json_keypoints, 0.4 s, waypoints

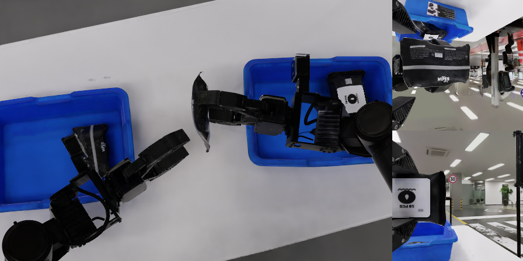R 512 -5 202, 37 93 1, 0 1 -100, 64. L 450 27 203, 38 -92 -4, 1 -4 100, 91. Camera 219 66 1060, 27 -6 -96, -22 -98 0
{"right": {"points": [467.6, -116.8, 201.1, 511.7, -5.5, 243.9, 512.1, -5.0, 159.9]}, "left": {"points": [404.2, 138.2, 208.0, 450.1, 25.2, 259.2, 449.5, 29.4, 147.8]}}

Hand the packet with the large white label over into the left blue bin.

{"right": {"points": [467.6, -116.8, 201.5, 511.8, -5.5, 240.8, 512.1, -5.1, 163.6]}, "left": {"points": [421.4, 98.9, 206.0, 465.9, -15.1, 256.8, 466.2, -9.7, 144.7]}}
